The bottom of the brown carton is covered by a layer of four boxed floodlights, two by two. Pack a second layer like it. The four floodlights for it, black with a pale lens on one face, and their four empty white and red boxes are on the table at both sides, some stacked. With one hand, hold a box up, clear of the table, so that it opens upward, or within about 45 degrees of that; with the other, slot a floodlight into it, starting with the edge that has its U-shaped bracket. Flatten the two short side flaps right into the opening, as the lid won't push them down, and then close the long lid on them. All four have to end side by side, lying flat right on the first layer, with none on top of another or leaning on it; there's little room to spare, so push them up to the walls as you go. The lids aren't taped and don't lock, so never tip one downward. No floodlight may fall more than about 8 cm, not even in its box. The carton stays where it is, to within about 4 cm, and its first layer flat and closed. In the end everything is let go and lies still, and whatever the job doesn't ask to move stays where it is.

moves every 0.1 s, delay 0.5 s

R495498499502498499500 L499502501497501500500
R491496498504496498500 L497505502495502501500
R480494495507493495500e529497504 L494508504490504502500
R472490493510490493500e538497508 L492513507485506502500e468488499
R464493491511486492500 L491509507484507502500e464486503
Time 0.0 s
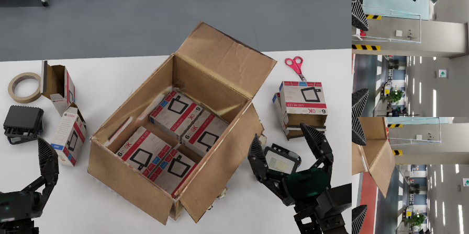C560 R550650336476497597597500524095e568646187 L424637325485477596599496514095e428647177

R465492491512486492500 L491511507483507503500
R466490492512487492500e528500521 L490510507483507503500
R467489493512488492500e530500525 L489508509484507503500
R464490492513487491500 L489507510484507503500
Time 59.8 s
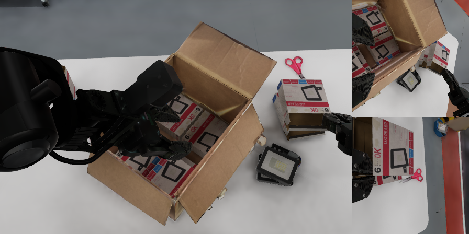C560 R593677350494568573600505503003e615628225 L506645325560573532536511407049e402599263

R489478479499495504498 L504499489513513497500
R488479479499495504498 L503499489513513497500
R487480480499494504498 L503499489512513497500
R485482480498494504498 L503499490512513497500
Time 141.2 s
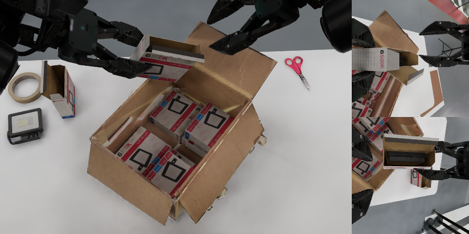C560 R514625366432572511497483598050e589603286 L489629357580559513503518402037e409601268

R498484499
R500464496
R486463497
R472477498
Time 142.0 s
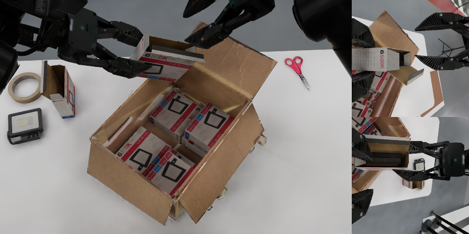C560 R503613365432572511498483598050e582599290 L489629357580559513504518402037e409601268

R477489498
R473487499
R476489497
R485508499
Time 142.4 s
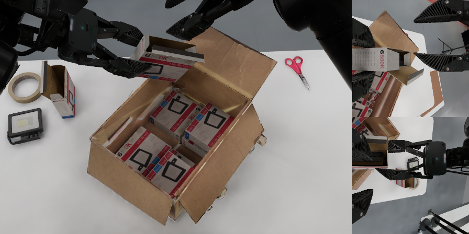C560 R492608363432572511497483598050e576596293 L489629357580559513503518402037e409601268

R488523501
R503526500e508512496
R521520501
R529519505
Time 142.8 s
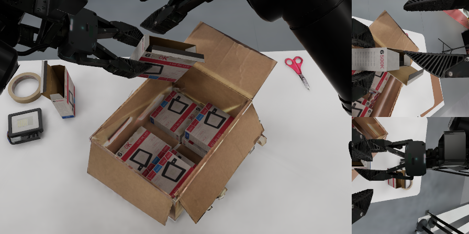C560 R483604362432572510496482598050e570593294 L489629357580559513503518402037e409601268

R522521503
R511516502
R503509501
R511483498
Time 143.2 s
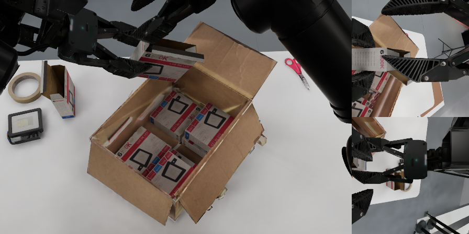C560 R484611363432572511496482598050e571596294 L489629357580559513503518402037e409601268

R524462495
R525466486
R517485477
R511498475
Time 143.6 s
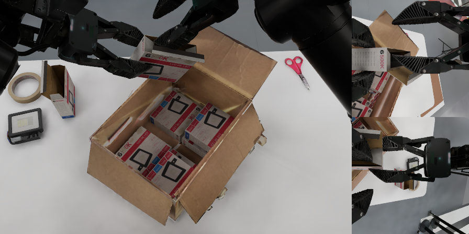C560 R490617364432572511497482598050e577598292 L489629357580559513503518402037e409601268

R508503481
R506507485
R504509488
R504507490
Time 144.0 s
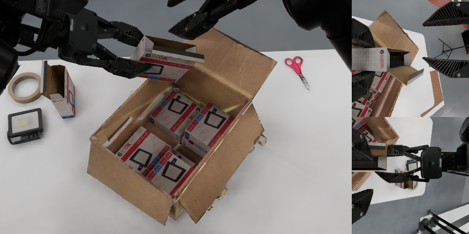C560 R498607358432572511497482598050e582596291 L489629357580559513503518402037e409601268

R503505492
R503505494
R502505494
R502505494
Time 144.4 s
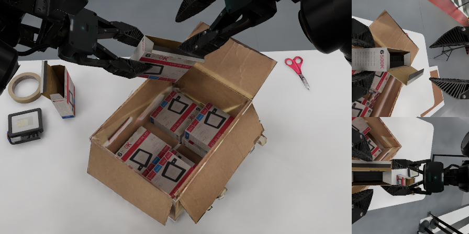C560 R501608351432572511497482598050e588599288 L489629357580559513503518402037e409601268

R502504494
R502503496
R501502498
hold
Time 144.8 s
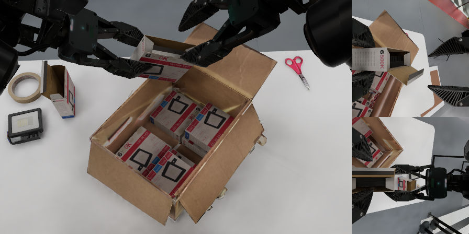C560 R502610348432572511496482598050e590601286 L489629357580559513503518402037e409601268

hold
hold
R499505501
R497509502
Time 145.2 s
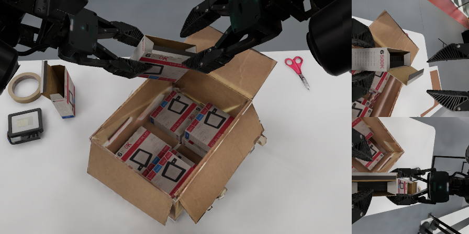C560 R502611347432572511496482598050e591602285 L489629357580559513503518402037e409601268

R493516503
R489521504
R493511512
R499498521
R501491525
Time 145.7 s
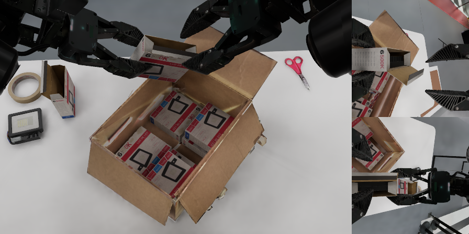C560 R502613347432572511497482598050e591603285 L489629357580559513503518402037e409601268

R500492522
R498497520
R497501518
R496502513
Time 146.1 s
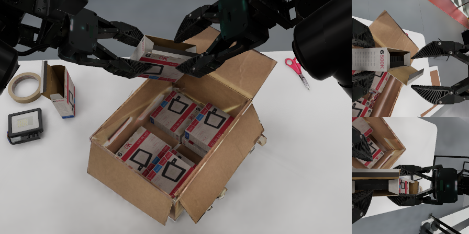C560 R500617352432572510497483598050e588604286 L489629357580559513503518402037e409601268

R495504508
R495506505
R495507503
R496507503
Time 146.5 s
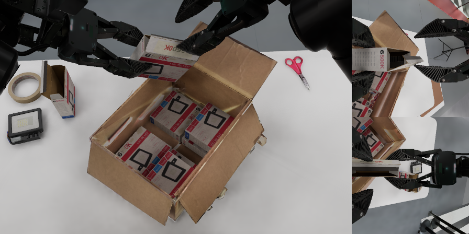C560 R500615361432572511497482598050e584600289 L489629357580559513504518402037e409601268

R496506502
R496507501
R496507501
R497506500
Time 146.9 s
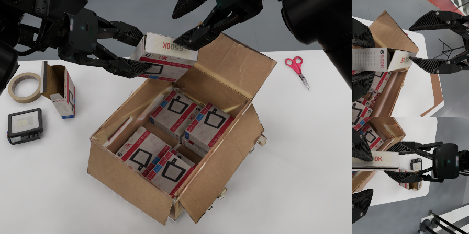C560 R498617363432572511497482598050e582600290 L489629357580559513504518402037e409601268

R498504500
R498503500
R498503500
R498503500
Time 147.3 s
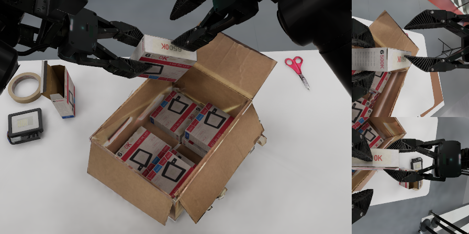C560 R497618364431572511497482598050e581601290 L489629357580559513504518402037e409601268

R498503499
R499503499
R499503499
R503497498
R506492498
R515482495
R521473493502500500500 L498501501
R517476495 L498501501
R517482489503500501500 L498501501501499501490
R522483482505500501500 L499501500502500502490
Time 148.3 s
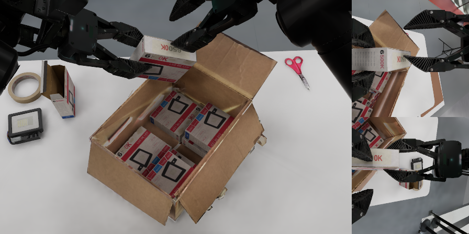C560 R498618364432572510497483598050e582600290 L490628357580558513503518402037e409601268

R526483481506500501500 L500502499502500502490
R522486481506500501500 L501502498504501505490
R520489482505500501500 L500503497507502509490
R513493488503500501500 L501501497505501506490
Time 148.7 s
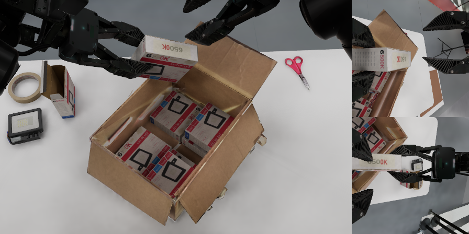C560 R505610360431572512496480598050e588598288 L489628357580559514504518402037e409601268

R506497496 L502501496506502508490
L501503495510503513490
L503501493513504515490
L503502492513503515490
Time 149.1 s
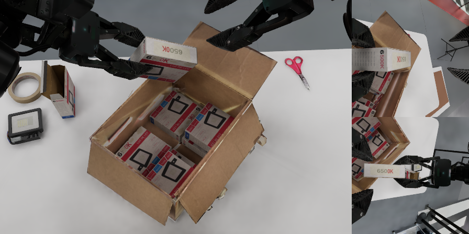C560 R514604353430569517496473596050e597600283 L489629356576564516501524403037e408601267

L503502492512503516490
L503502491512504516490
L503501492513504516490
L502503493513504515490
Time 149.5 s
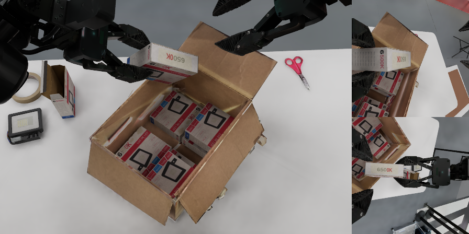C560 R516604352430569518497472596050e600600281 L490630355565573522493535407037e406598267

Re503496499 L503502492513504515490
Re503496499 L502503493512503516490
L503501495507503509490
L503501494507503509490
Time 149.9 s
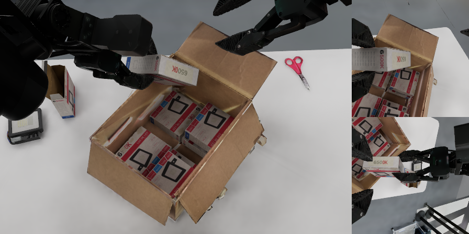C560 R516603352430569518497472596050e600600280 L490631352548582533479547414037e405593268

L499501496511502513490
L504501494507503509490
L503502494506503508490
L500501497510502511490
